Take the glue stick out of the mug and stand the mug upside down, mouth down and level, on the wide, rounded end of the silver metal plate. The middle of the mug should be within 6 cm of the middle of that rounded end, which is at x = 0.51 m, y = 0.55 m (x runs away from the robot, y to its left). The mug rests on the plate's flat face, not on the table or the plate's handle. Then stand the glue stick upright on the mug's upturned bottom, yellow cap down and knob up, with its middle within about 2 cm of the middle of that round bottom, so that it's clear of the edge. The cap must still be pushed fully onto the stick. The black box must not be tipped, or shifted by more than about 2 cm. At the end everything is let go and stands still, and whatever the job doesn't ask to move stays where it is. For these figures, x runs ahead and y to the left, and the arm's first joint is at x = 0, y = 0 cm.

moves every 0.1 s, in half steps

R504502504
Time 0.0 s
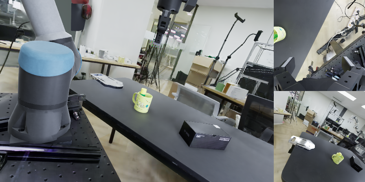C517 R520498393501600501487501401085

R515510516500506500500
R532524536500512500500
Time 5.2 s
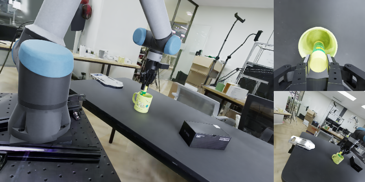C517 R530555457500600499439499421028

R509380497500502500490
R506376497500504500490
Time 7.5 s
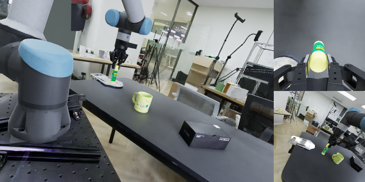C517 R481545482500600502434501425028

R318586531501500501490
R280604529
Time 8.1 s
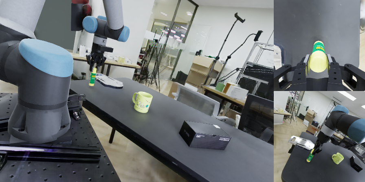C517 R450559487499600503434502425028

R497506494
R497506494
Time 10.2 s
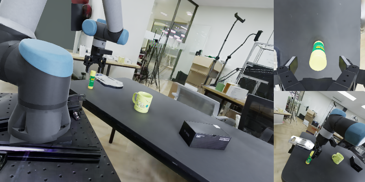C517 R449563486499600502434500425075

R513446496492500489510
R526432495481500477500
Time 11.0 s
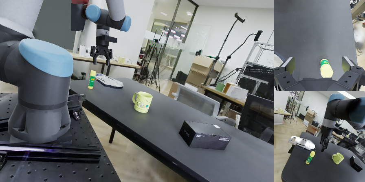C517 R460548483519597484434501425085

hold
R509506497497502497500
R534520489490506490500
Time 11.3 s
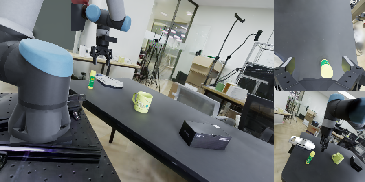C517 R461549483520596483433501425085

R568542476476510478500
R602558465465512467500
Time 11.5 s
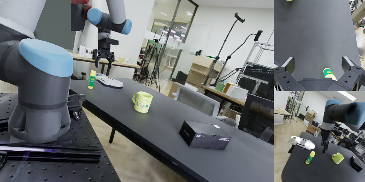C517 R468553480526593475431500427085

R627566456457514458500
R644566450453512451500
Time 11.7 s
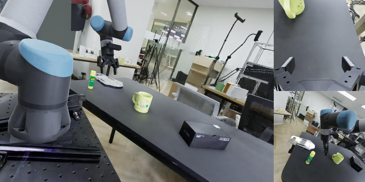C517 R479559476537584461428500430085

R651562452450506448500
R646556459450500448500
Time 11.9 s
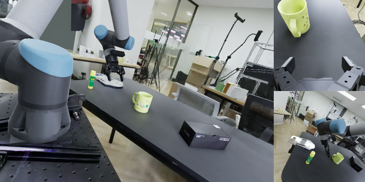C517 R493564472549570448427500431085

R636548468453494454500
R621544478457490458500
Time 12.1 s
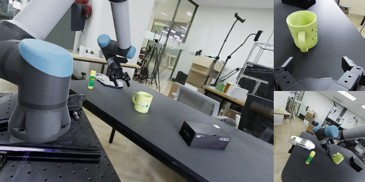C517 R504568469560554440429501430085

R602538488464488465500
R578532494474488473500
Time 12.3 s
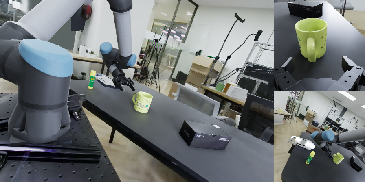C517 R513572468567540438432500427085

R548520498485492484500
R521510499493496493500
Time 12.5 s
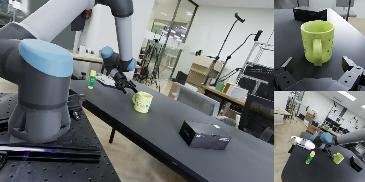C517 R517573468571534438434500425085

R507502499
hold
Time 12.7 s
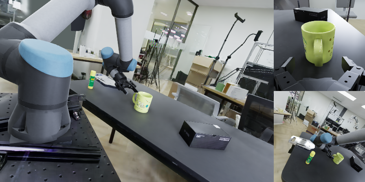C517 R517573468571534438434500425085

hold
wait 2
R506510494493502493500
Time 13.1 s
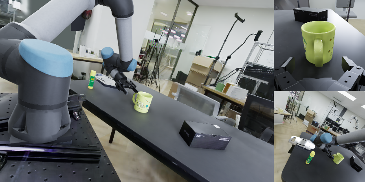C517 R517573468571533438434500425085

R510520490486502486500
R514524489483500483500
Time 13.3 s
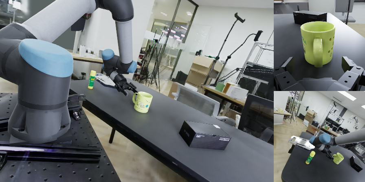C517 R518575467572527436434500425085

R514520489485500484500
R516516488488500484500
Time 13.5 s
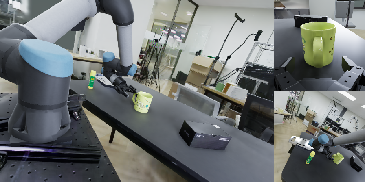C517 R520577466573520435434499425085

R513512488490500487482
R513506488493500490482
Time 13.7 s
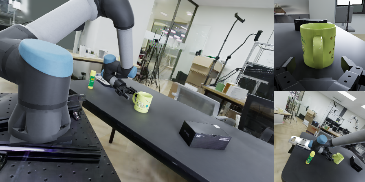C517 R521578465574515435434500425075

R507500493496500496466
R506498497499500499481
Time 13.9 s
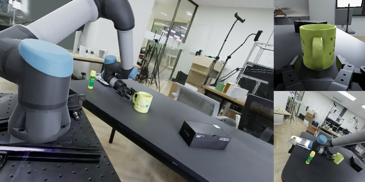C517 R521578464574513434434500425057

R500500500500500500460
R500498500500500500460
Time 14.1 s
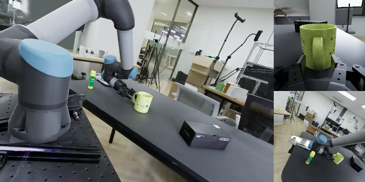C517 R522578464574513434434500425039

R500498500500500500460
R500498500500500500469
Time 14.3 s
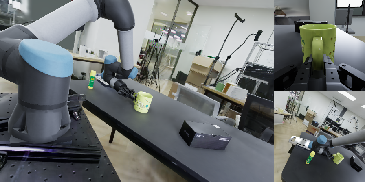C517 R522578464574513434434500425016

R500498500500500500484
R500498500500500500484
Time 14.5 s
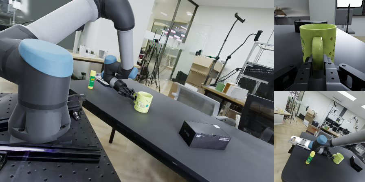C517 R522578464574513434434500425016

R500500500500500500484
hold
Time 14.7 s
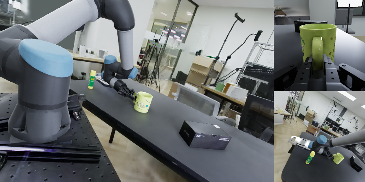C517 R522578464574513434434500425016

hold
hold
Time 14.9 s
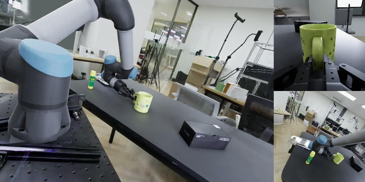C517 R522578464574513434434500425016

hold
R500488500
R500476500
R500458503504500507490
